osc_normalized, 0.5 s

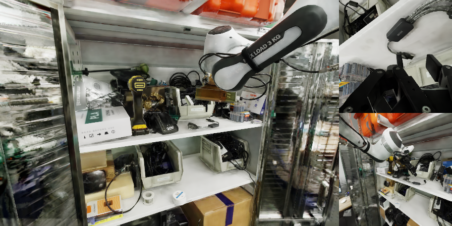R 712 -54 402, 44 -37 -82, 69 72 5, 40. Camera 158 451 541, 86 -46 -21, -47 -88 1

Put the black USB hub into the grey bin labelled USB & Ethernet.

[-0.015, 0.010, -0.079, -0.011, 0.008, -0.574, 0.08]
